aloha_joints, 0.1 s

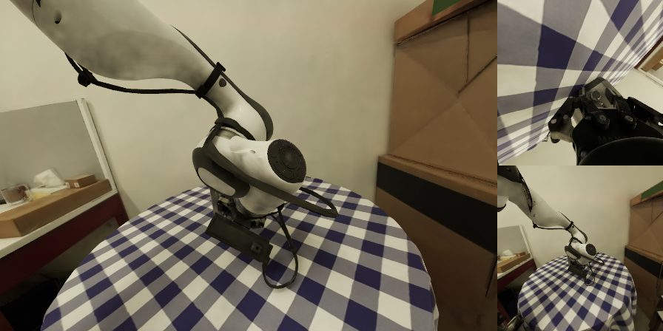R joints 7 67 -30 -95 110 116 -93, 664 -82 49, 49 58 -65, -17 79 59, 52. Camera 247 -313 336, 90 34 -27, 32 -94 -14
[0.123, 1.173, -0.520, -1.653, 1.912, 2.027, -1.620, 0.59]

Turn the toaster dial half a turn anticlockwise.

[0.123, 1.173, -0.520, -1.653, 1.912, 2.027, -1.620, 0.13]
